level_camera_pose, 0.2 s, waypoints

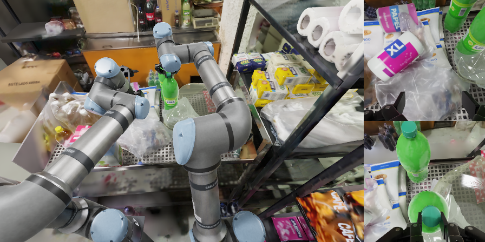R -82 590 846, 0 94 34, 100 0 -1, 30. L -266 617 668, 0 91 42, 100 0 -1, 87. Camera 940, -1 76 65, 100 2 0
R479647461500594534600500499030 L434654417500591542600500499087

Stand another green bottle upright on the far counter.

R479649462500594535600500500000 L434654417500591542600500499088
